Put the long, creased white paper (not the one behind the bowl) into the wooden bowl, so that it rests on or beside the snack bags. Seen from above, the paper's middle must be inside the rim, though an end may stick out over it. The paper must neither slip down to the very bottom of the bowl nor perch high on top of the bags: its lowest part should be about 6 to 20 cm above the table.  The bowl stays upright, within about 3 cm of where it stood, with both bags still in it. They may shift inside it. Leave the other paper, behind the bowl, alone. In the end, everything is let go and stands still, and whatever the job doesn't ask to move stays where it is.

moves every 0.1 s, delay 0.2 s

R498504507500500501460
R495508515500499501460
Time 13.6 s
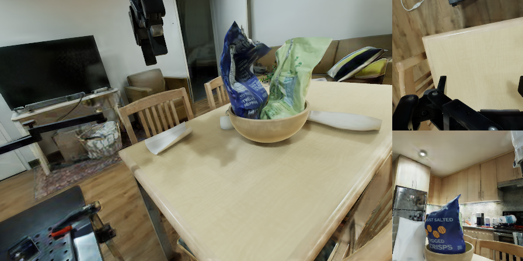C526 R483510337506598482459519589088e384419280

R489518534500498503460
R483527552501497504466
R479536569501497506476
R477541580501497507486
R477544585501497508500
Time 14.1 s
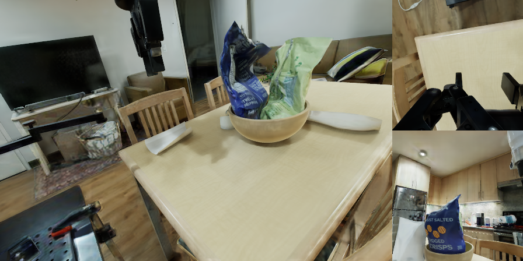C526 R479515345504598482456518588048e388419283

R478545588501497509500
R479545588500497509500
R479545589500497509500
R479545589501498509500
R478546590501498509500
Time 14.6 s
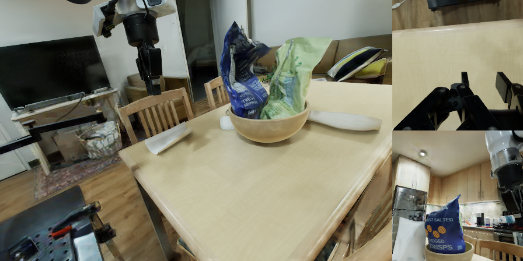C526 R468531373497598481448514584040e403420297

R478546590501498509500
R478545591501498509500
R478545592500497509500
R478545592500497509500
R478546590499497509500
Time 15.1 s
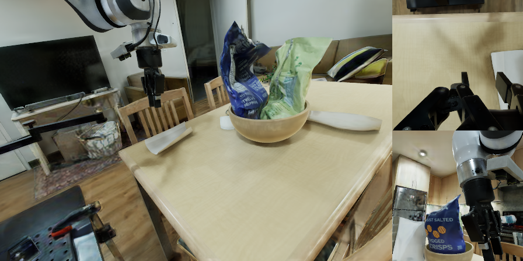C526 R458548403489598482441508581040e419431318

R479545588498497509500
R482541580498498508500
R485536572498498507500
R492526554498499504500
R497516539498500503500
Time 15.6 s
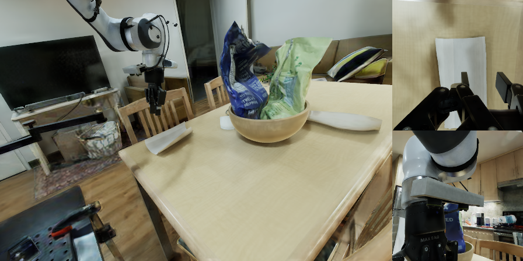C526 R448564433479596482436501577040e428451339

R502506524
R505499513
R505495507
R503494503
R502495501
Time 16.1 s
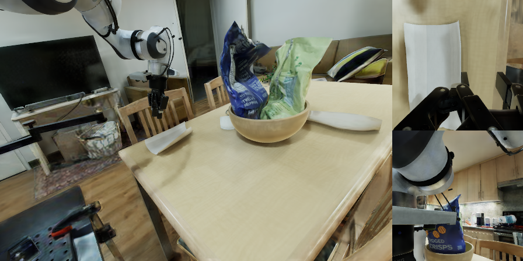C526 R446571444475595482435498576040e430465349

R501496500
R501497500
hold
hold
hold
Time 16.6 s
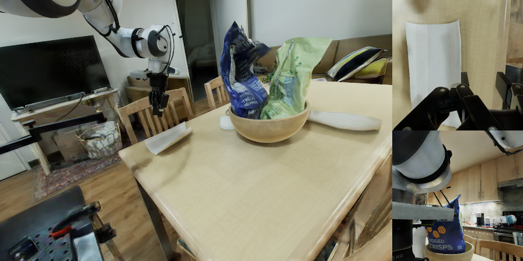C526 R446570445476595481435499576040e430466350

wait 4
R501506497
R502513494500499500500
R504526489
R505537484500498500500
R506541484
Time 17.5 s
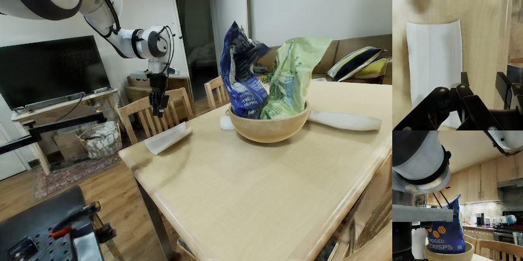C526 R446571444476595479435500576040e430468350

R507541486502497500500
R506535489503497500500
R506530493503497500500
R505524495503497500500
R505521497503497500500
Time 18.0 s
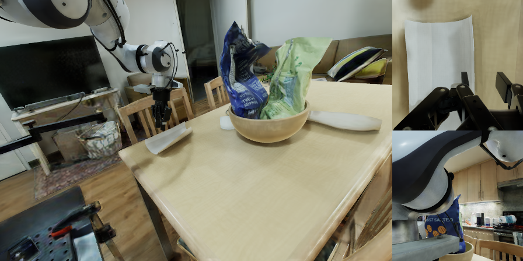C526 R447585440476594477435502576040e432471351

R505516498503497499460
R505512499503497499460
R505508499503497499464
R505505499503497500475
R504503499503497500485
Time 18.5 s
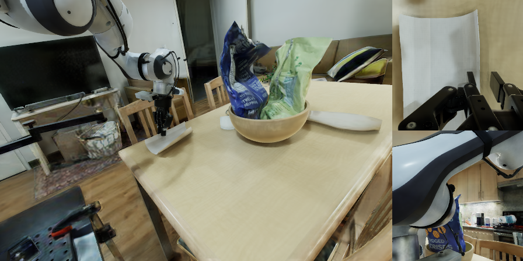C526 R447591439476594477435502576021e433474351

R504503499503497500495
R504503499503498500500
R504503499503498500500
R503493498503498499500
R502482498503498499499
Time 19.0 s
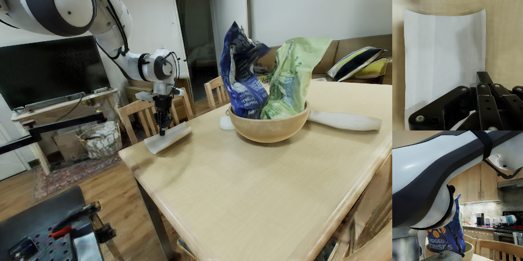C526 R448592439476595478434501575001e433473351

R501460495504497498499
R500441492505497496499
R502429478507495494499
R503423464509494492499
R503436450510493492499
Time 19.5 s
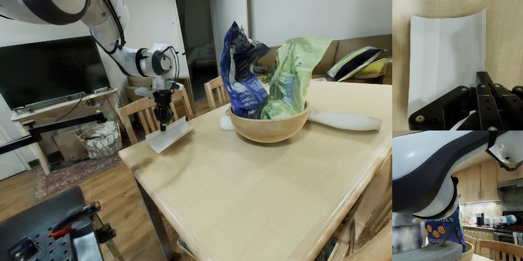C526 R450584441480596483432499573001e432467348

R503450441509493492499
R502462437509493492499
R498475448506495493499
R498477450507495493499
R499477451508494493499
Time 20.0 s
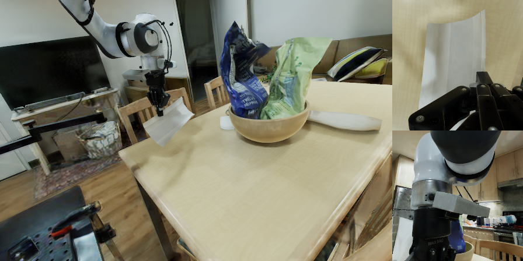C526 R454565429490599494426497567001e427444333

R501474450509493492499
R501477457507495493499
R501474456507495493499
R500473456508495493499
R501471453510494493499
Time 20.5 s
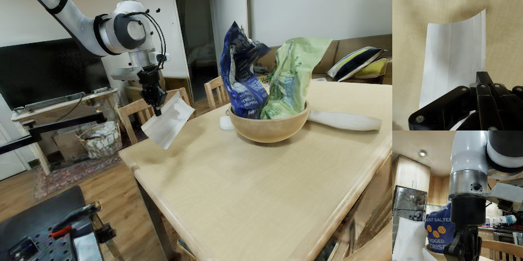C526 R456559415499600503422498562001e419431319

R499476460508496494499
R499476461507496494499
R498478466507497495499
R498479470507497496499
R500481473506497496499
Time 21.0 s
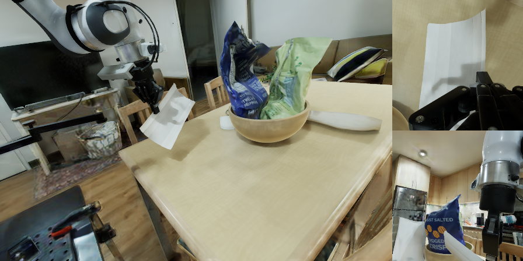C526 R458552402507599512417499556001e409423307

R500483477505498496499
R500487483504499497499
R500489487504499498499
R500490489504499499499
R501490489504499499499
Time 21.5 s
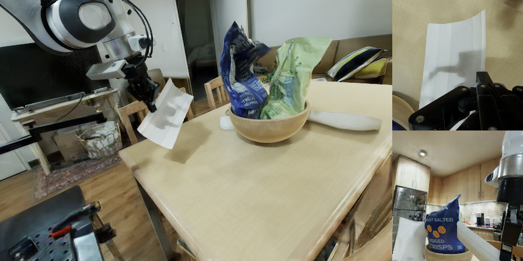C526 R459547394511598517415500553001e401420299

R501490490504499498499
R501489490503499498499
R500490491503499498499
R499491494
R499493497
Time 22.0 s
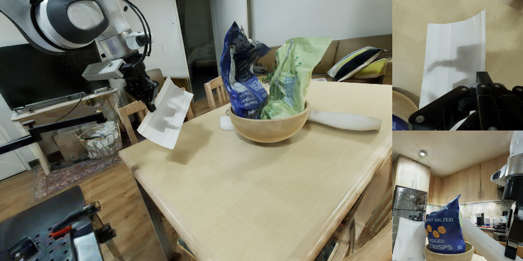C526 R460546390513597520414501552001e398419296

R498494499
R499495500
R499495500
R499497500
R499498500
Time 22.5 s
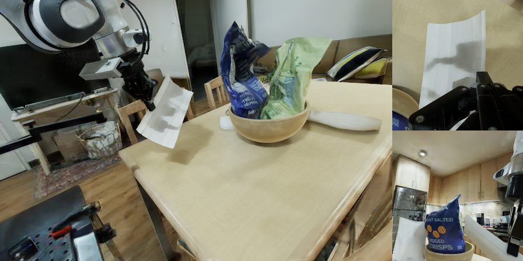C526 R460544389514597522414501551001e396419294

hold
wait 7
R508500497
R515499494501499500499
R532497487502497498499
R546495482504496497499
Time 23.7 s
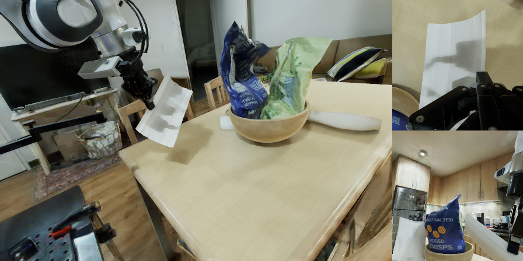C526 R460543389514596522414500551001e396419293

R559493477504495496499
R566493473505494495499
R570494472505493495499
R573494474505493495499
R576494476504493494499
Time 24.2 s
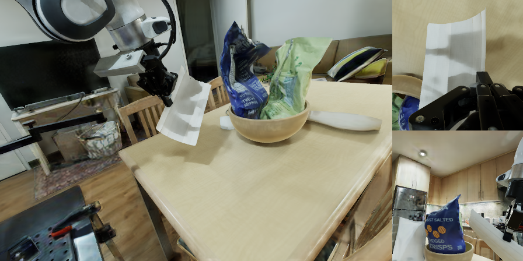C526 R478540380516594529412501547001e398419292

R578495479504493494499
R580496487504492494499
R583498494505492494499
R583500511504492495499
R581503526504492496499
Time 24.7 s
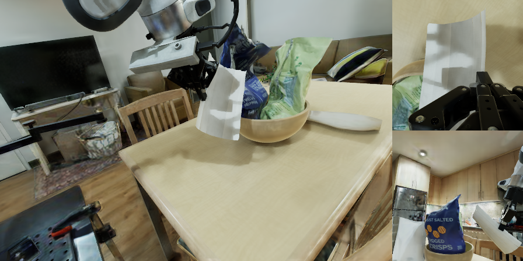C526 R503536369521590537409505540001e406420293

R574506545503492497499
R568508558503492498499
R558510563503493499499
R551510564503494499499
R543511558502496500499
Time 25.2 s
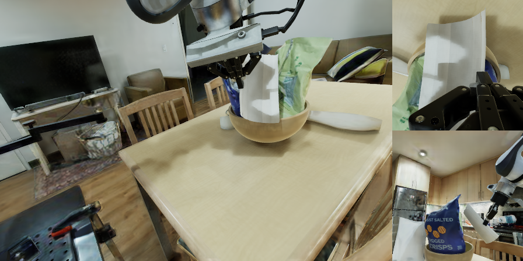C526 R528534378525587543406510533001e420425303

R538511552502497501499
R531514544501496502499
R525518538499496503499
R519523530498495503499
R514527524497494502499
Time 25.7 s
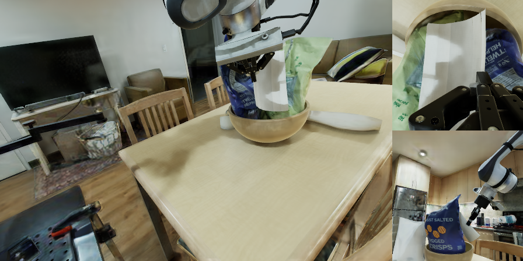C526 R540536395525585547405512529001e432434313

R510529518496494502499
R507530514496493502499
R505529512496492502499
R505527510496492502499
R505520508497494502499
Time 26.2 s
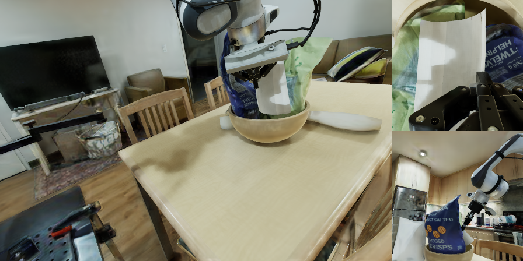C526 R543544402522586546403512523001e438440318

R505513505498495502499
R504508503498497502499
R504505502498497502499
R503505501498498502499
R503505501499498502499
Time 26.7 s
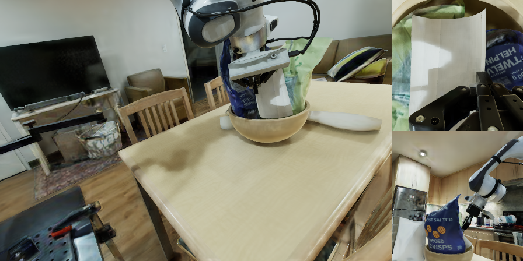C526 R543548404519587546403512519001e441444320

R503506501
R503505501
R502503501
hold
hold
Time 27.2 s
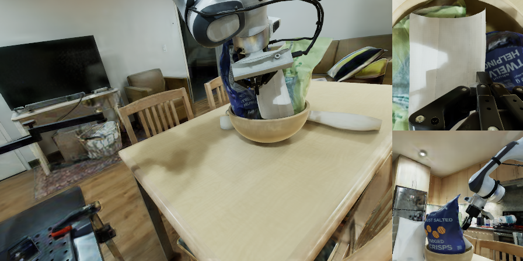C526 R544550404517587545402511516001e442445320

R498498501
R499499500
hold
R499499498
R499499498
